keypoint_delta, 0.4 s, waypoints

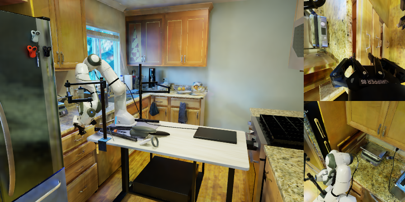R -643 601 1611, -56 64 53, 61 75 -25, 50. Camera 578, 0 20 98, 100 0 0

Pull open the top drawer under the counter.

R502508502488486496488498496
